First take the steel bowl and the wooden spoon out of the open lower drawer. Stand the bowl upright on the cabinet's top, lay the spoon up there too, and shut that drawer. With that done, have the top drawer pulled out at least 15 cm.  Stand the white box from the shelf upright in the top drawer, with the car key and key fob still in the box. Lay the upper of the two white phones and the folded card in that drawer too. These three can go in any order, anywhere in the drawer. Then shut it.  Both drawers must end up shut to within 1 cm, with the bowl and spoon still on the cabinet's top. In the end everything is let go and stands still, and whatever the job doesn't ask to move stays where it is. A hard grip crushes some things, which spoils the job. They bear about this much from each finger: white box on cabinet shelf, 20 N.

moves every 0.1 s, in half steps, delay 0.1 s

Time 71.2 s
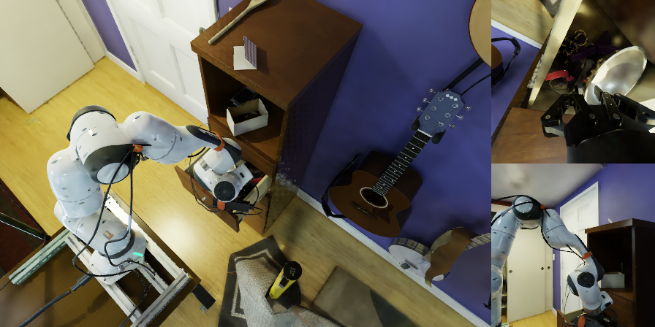C563 R491811392505584554401498513042e414667347

R509508515503500502460
R509508512503500502460
R505508507502500501470
R504506501502500501479
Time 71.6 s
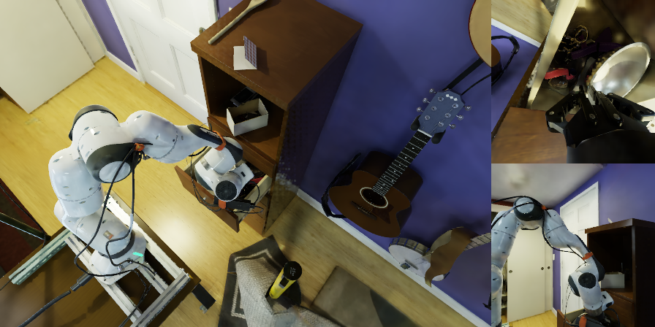C563 R492812394505583555401497513015e415668348

R504502498500500500489
R502500497500500500490
R500500497500500500490
hold
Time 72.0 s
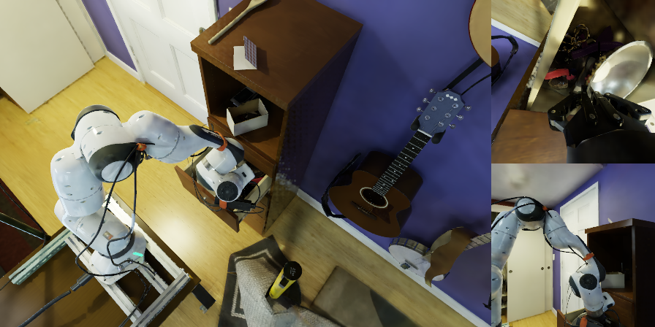C563 R492812394504583556401497513010e416668349

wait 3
R500476497
R498454496
R498416496
R495380493
R492358494
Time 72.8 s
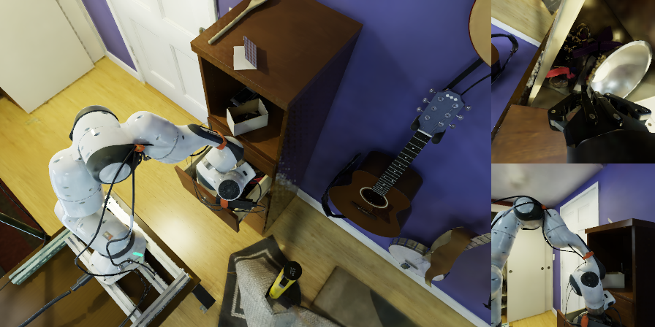C563 R493809394503584555401497511010e415667346

R484352495
R474372495503506500490
R469398494502506501490
R468434495
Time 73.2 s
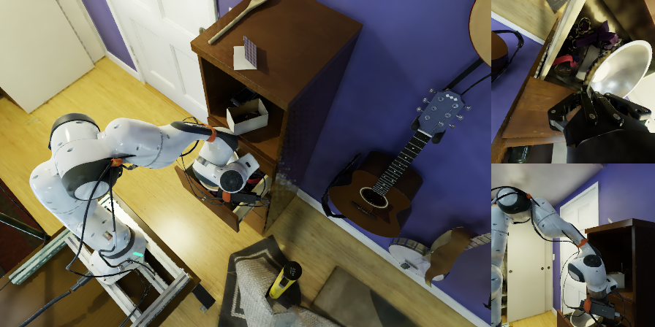C563 R495791394504583555401498510010e408661335

R471462495
R475482496
R478490495
R481490498
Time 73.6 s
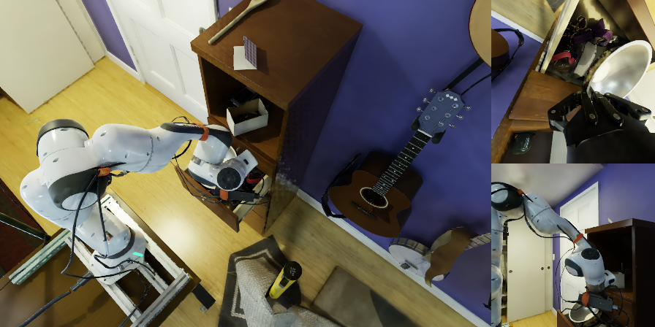C563 R494786394504583556401497511010e404659329

R483488499
R484486500
R489488501
R493492499
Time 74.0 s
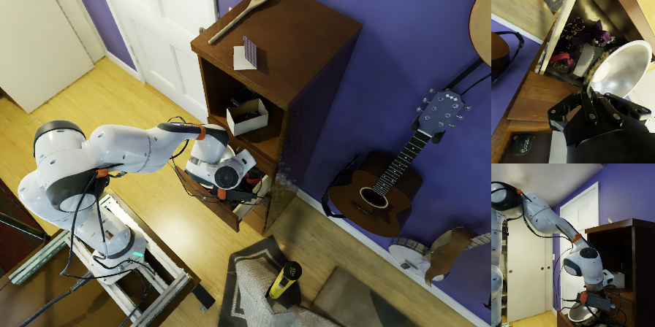C563 R492785394504584555401497512010e403658328

R498496499
hold
R503502500
R503504500
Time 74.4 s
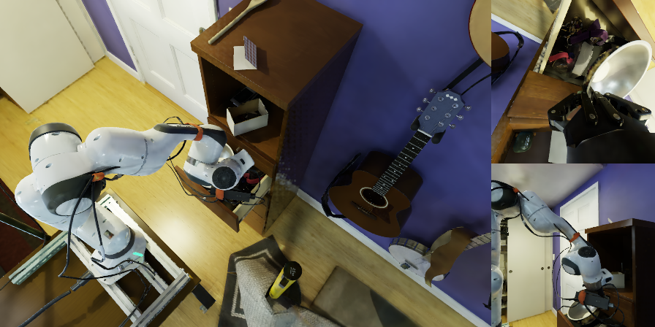C563 R491784393505583555401497513010e401658326

R503504500
R503504500
R503504500
R503504500
R503504500
R503504500
R507480491500506503490
R510454480500512503490
R514412466502522507490
R516374457507528508490
R514344447510534510490
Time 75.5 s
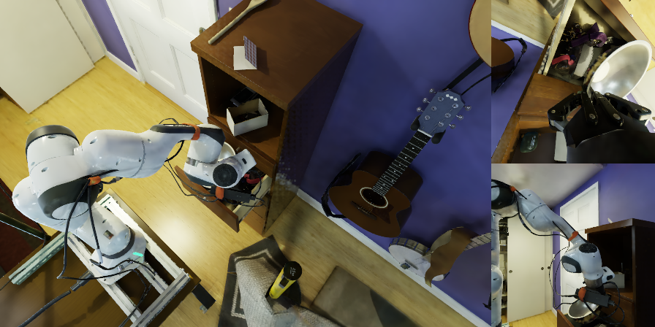C563 R493780390506585552402495519010e399657322

R506332441511536511490
R495330438512536514490
R490334439510536516490
R490336441510538516490
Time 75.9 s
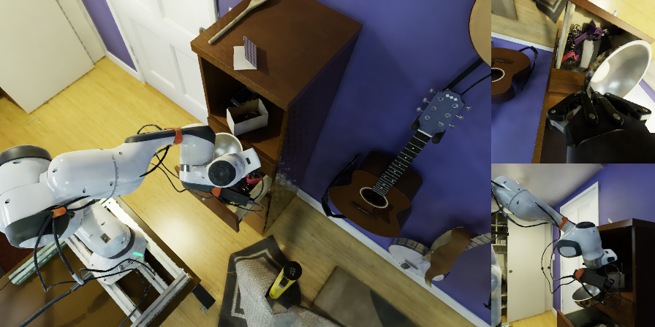C563 R498758382513584553408491537010e388656309

R495338442508538516490
R496338443506540518490
R498340445505542519490
R496342446504544521490
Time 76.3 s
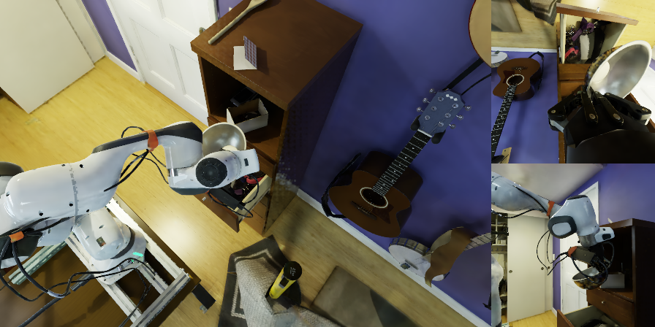C563 R499735373519582553418484555010e375658300

R495342448502546520490
R496342451501548521490
R494342452503548522490
R493344454503550522490
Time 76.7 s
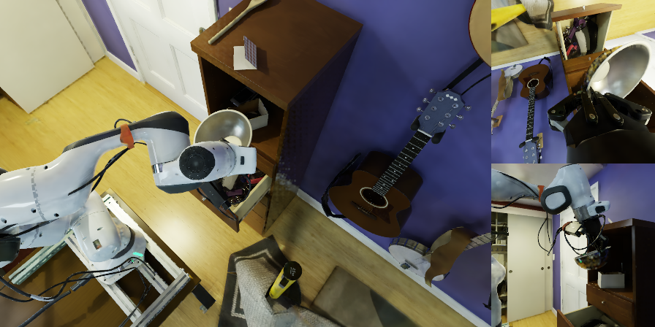C563 R500711365526583550435476572010e367660299

R496344453501550524490
R496346453501552524490
R497346455501552524490
R501346457500552523490
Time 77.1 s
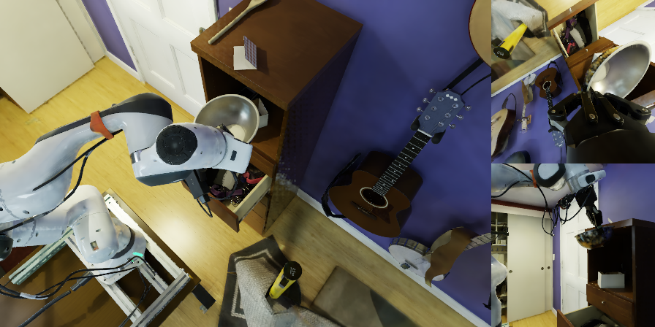C563 R499688357531583546459468585010e364660301

R505348458499552524490
R520354475499550524490
R535362492500550526490
R554396525498542522490
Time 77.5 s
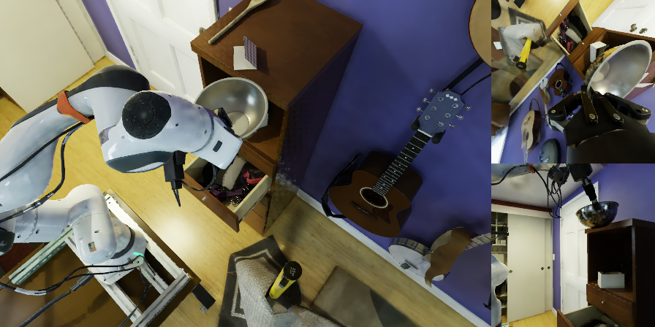C563 R498666350535585540486463592010e367659305

R572428551497532520490
R581452569496526518490
R583474576496518515490
R581486579496514512490
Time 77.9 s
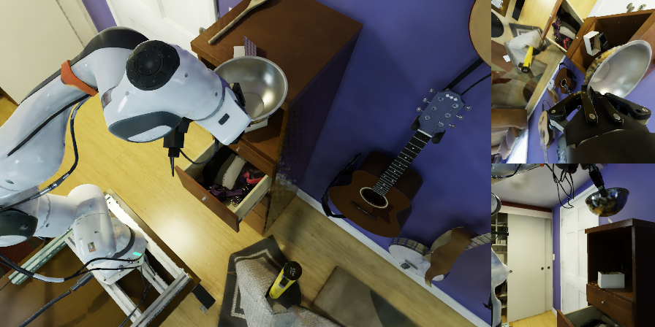C563 R505654356536587535504461592010e379656312

R577494581497510510490
R557496563495506509490
R553496565497504508490
R552496569497504508490
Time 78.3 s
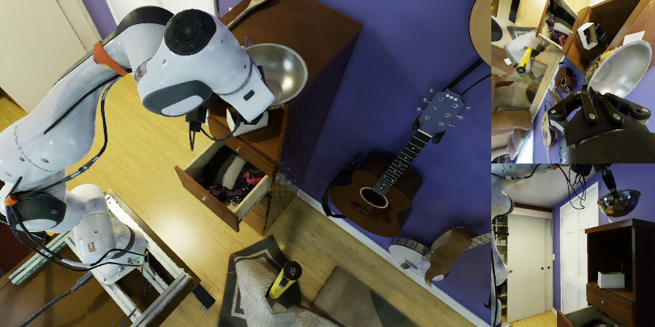C563 R515653366536588532511462592010e392656319

R558496579498506509490
R549498567497504508490
R551500565497504508490
R547502557498502506490
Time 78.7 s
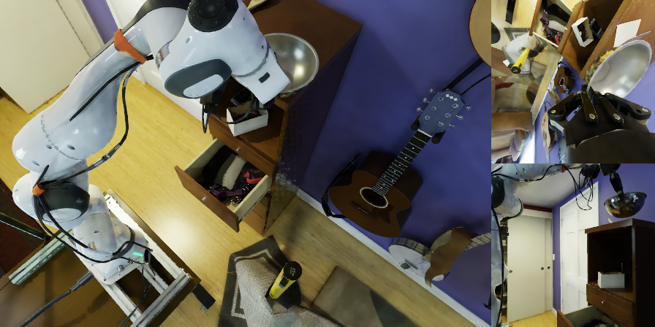C563 R522653375535588531514462591010e402658324

R542500553498502506490
R529500541
R523510536
R518516529
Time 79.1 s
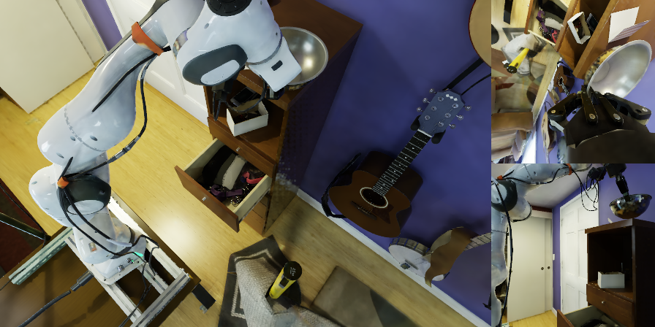C563 R528653381535589530516462591010e411661329

R513522526
R508518522
R508518522
R510516520
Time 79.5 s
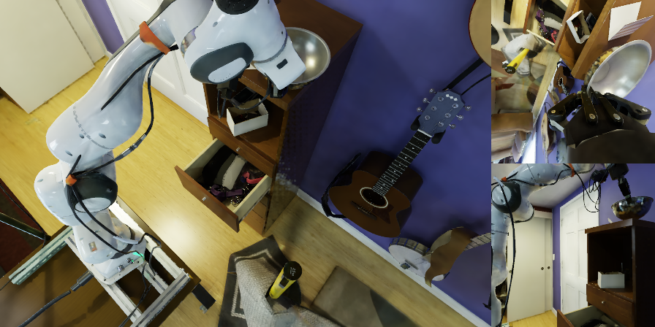C563 R530655383534589530517463591010e413662330

R511518521
R513520523
R514520524
R512516520
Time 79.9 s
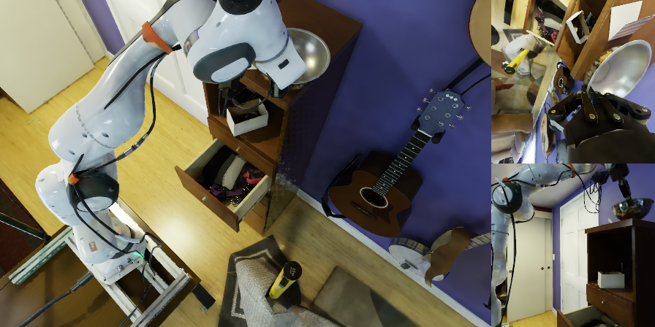C563 R530657384534589530517463592010e414662331

R509514517
R507512513
R506510512
R506510512502500501524
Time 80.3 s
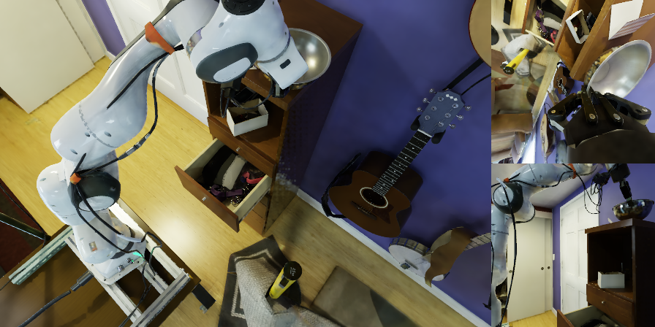C563 R531658385534589530517463592010e414662331

R506510512502500501524
R504510511502500501524
R502510507499498502515
R502508504499498502506
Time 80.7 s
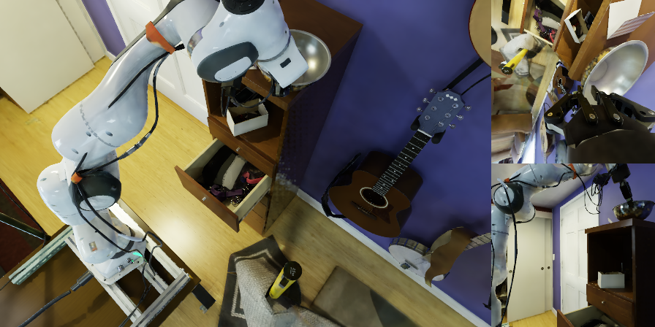C563 R531658386534589530517463591031e415662331

R501506498
R501502496
R501500496
R499498494
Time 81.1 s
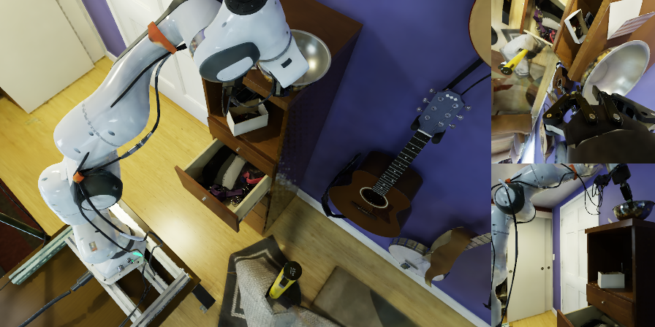C563 R532659387533589530517463591034e415663332

R498498496
R500500497
hold
hold
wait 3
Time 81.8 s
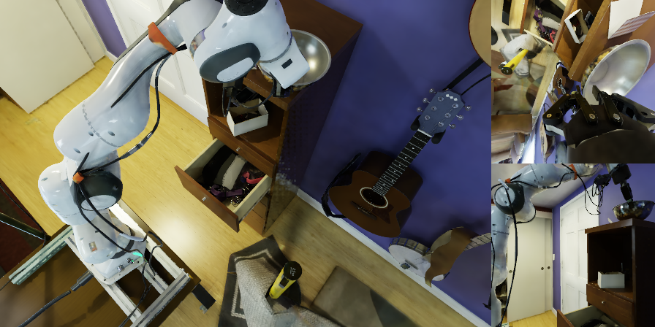C563 R532659387534589530517463591034e415663331

R485474490
R471452485
R458440462
R454438446
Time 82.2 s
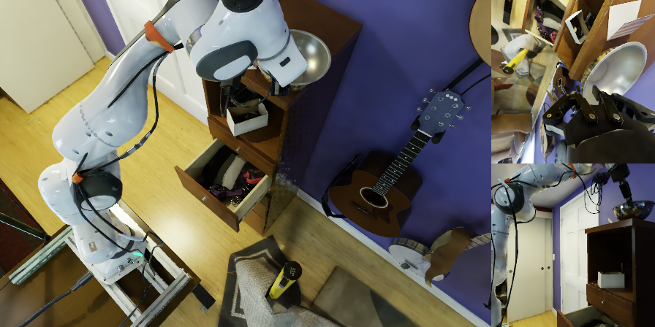C563 R530656385534589530516463592034e415662331

R457448441
R459478432
R461504423499498504500
R463524425498496506500
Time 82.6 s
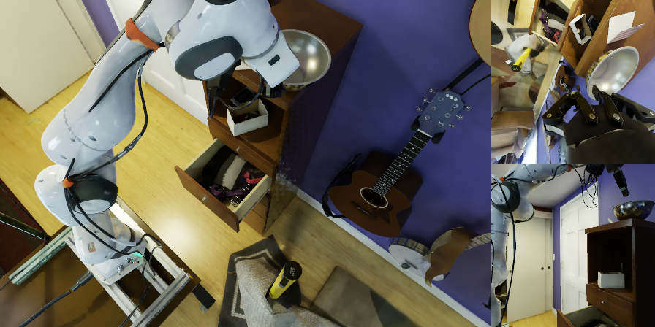C563 R525648376535589529516464592034e413661329

R458554434491490508500
R456578445485486509500
R456594455481484508500
R467576471485488506500
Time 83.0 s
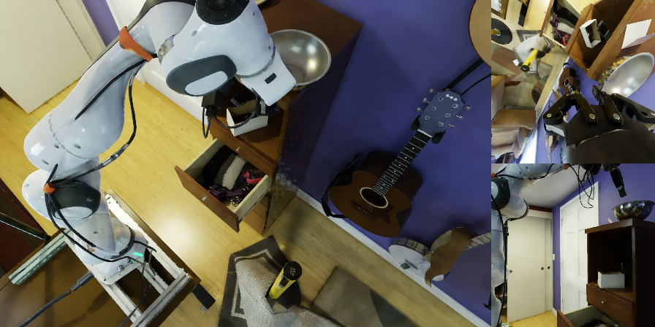C563 R521654367531592525513470595034e406659325

R467580484483486505500
R466586491480484502500
R468596492476480504500
R472576496483484502500
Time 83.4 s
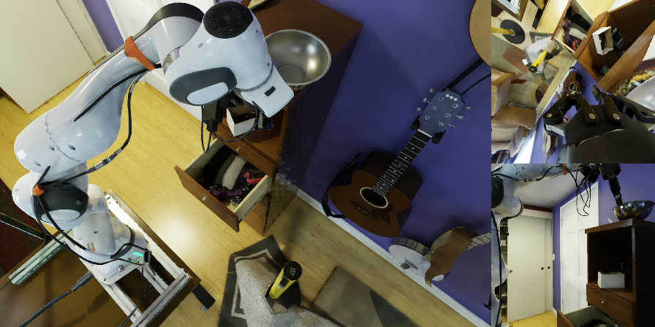C563 R518665363526595517507480598034e401657323

R472578493483484502500
R470582489483484502500
R464592487480482502500
R469576491484484500500
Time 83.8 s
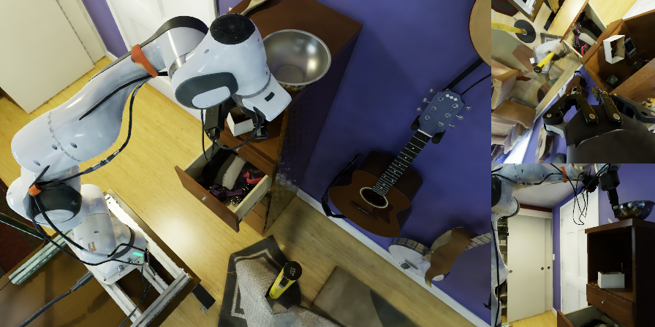C563 R515676363521597509499491600034e397657322

R466580491487484500465
R463584489487482500465
R460592486486482502468
R464576487490484500478
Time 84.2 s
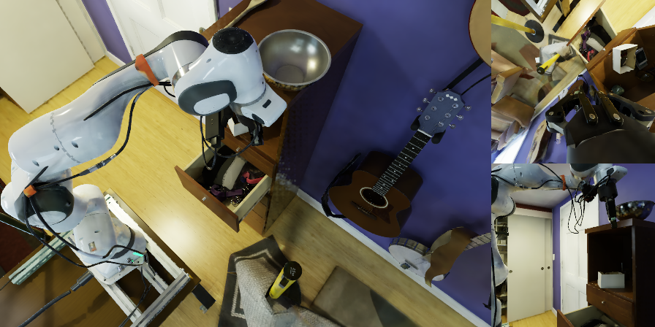C563 R512688362518598503491499600016e392656321

R463578489493484499488
R460582486494484501500
R456590485494482501500
R461574488496484499500
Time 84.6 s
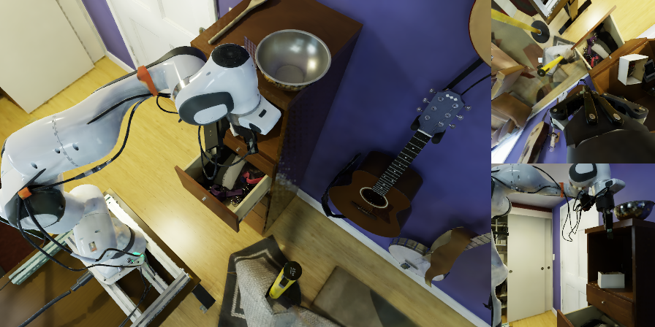C563 R508699360516599499483504599000e388656319

R459576488497484500500
R457578487500484500500
R453588486500482500500
R460572486501486498500
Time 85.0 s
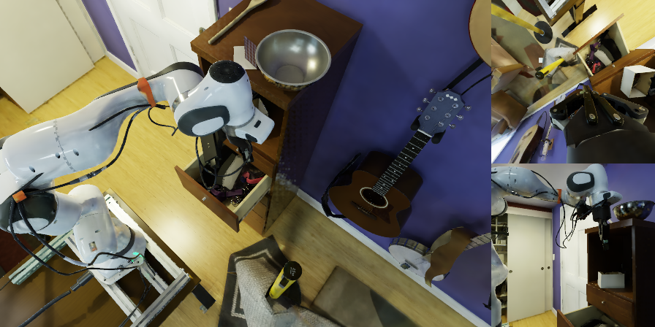C563 R504710359513599497476506597000e384656316

R458576485501484498500
R456578485503484500500
R451588484504482501500
R458570485504486501500
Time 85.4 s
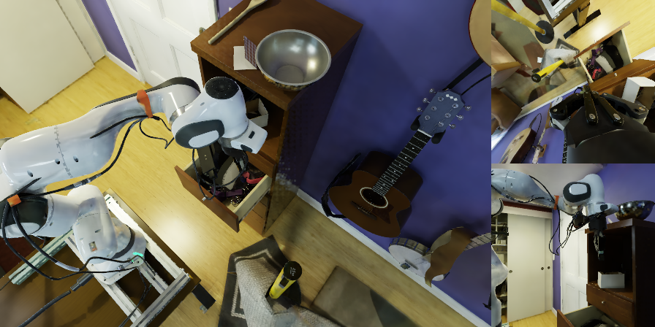C563 R499721357511599497468507595000e380656314

R457574487504486501500
R457576487504484501500
R451586487504482501500
R460570489506486499500
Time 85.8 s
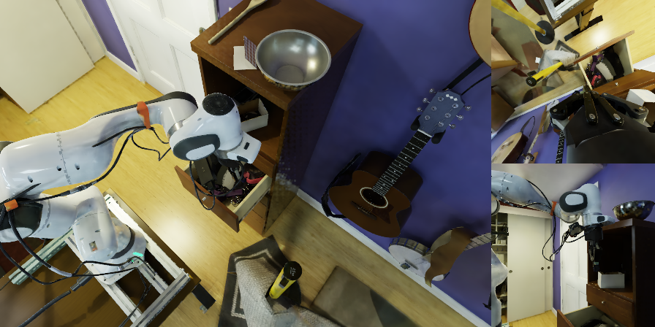C563 R494732355509600497461506592000e377656312

R457572489506486499500
R456574488506484499500
R451584487504482501500
R460568489506486499500
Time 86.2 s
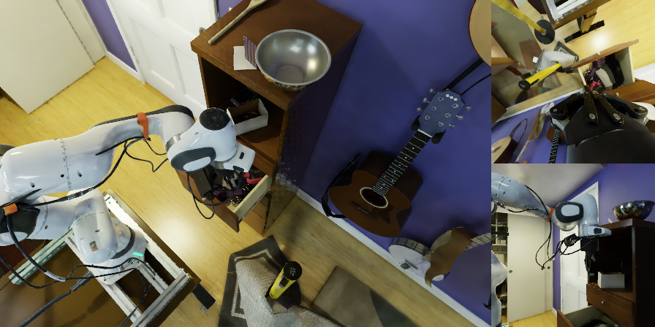C563 R489743353507600498454505589000e375657310

R459572491506486499500
R459574491506484499500
R453584489504482501500
R461568492506486499500
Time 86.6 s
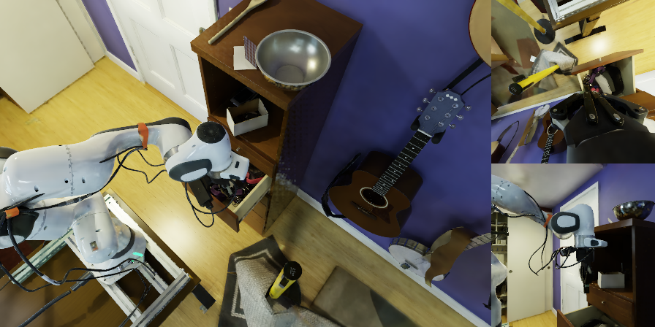C563 R485754351504600498448504585000e373657309

R459570493506486499500
R459574493506484499500
R455582493504482501500
R461568495504486501500
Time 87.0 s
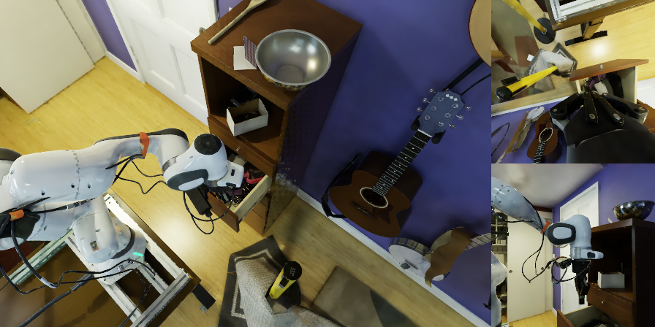C563 R480765350503600498441503581000e373657308

R464572497506488499500
R468578498506488499500
R467590497506488502500
R473576499504490501500
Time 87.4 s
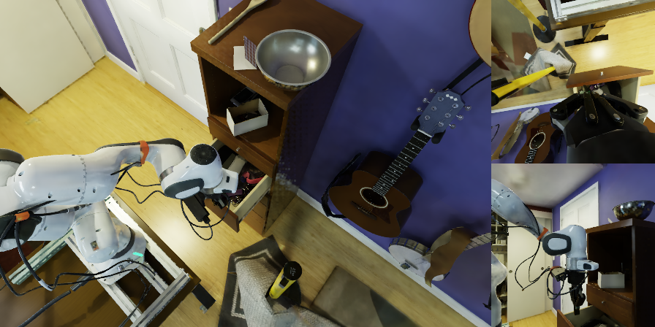C563 R475775348501600499436502577000e374657308

R480580502504492501500
R486586504504494501500
R488596506504494501500
R489582504
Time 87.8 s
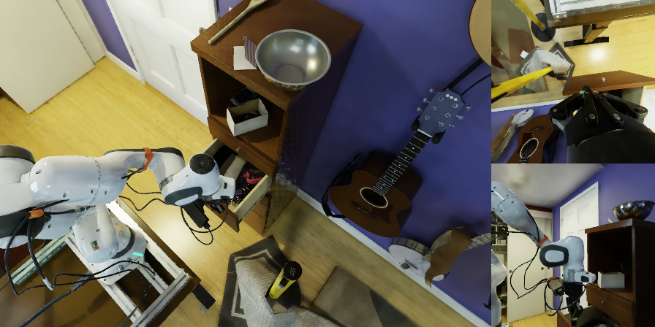C563 R472787348500600499433501574000e379656310

R494584508
R500588510
R503588512
R508582519
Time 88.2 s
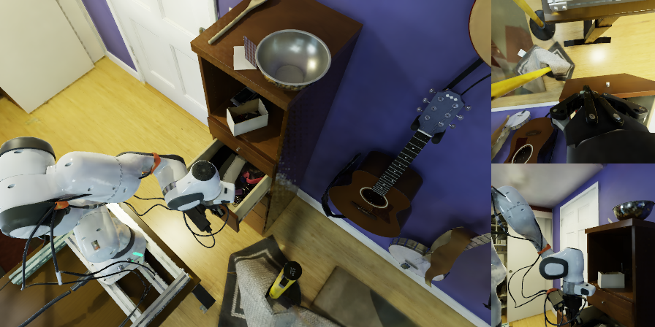C563 R472798348500600499431501572000e389656316

R513572526
R522548533
R532526538
R547512550505504494500
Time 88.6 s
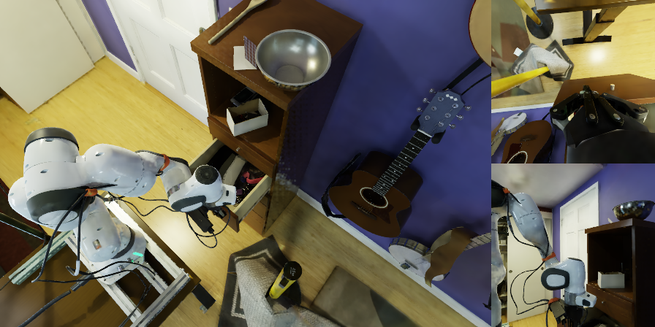C563 R473808351499600500431500572000e399657322

R556504562509508489500
R563504572512510484500
R573502585517512478500
R568502582516512480500
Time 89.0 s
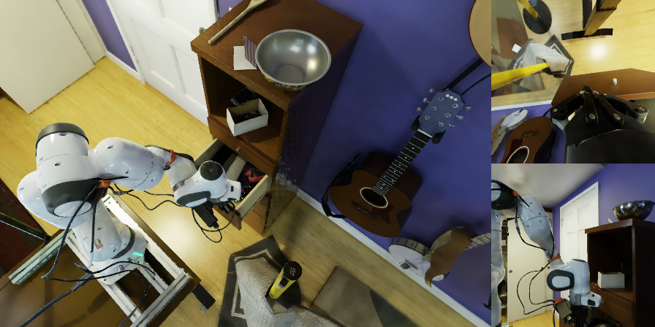C563 R479809358503600503433500574000e404658327

R571502584517512478500
R573502585517512478500
R566502575516512480500
R569502577517512478500
